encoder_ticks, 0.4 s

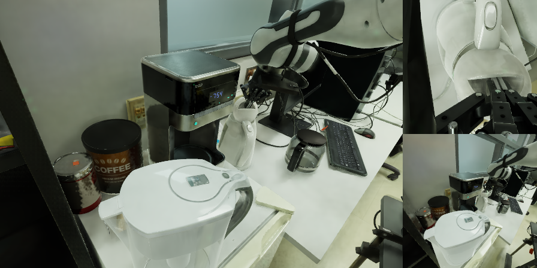R joints 22 47 -49 -92 51 134 0, 723 -218 288, 29 -3 -96, 67 72 18, 0. Camera 433 525 660, 46 -69 -56, -81 -59 7
2293,2582,1494,1002,2633,3570,2043,0

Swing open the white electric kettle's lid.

2110,2719,1550,1314,2602,3304,2142,0
